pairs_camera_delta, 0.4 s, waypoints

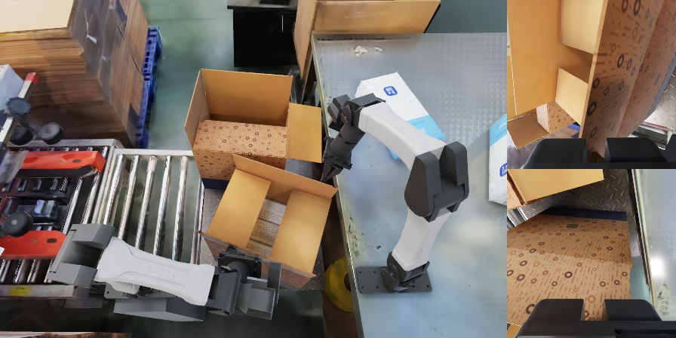R 200 33 865, -29 63 72, 92 40 2, 0. L -62 210 779, 19 -26 95, -6 96 27, 0. Camera 1212, 0 -48 -88

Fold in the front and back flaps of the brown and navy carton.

R: position x=-7 y=+13 z=-1 rotation rx=+0.8 ry=+1.2 rz=+0.0 grip=+1 | L: position x=+8 y=-12 z=+1 rotation rx=-4.9 ry=+2.4 rz=-0.5
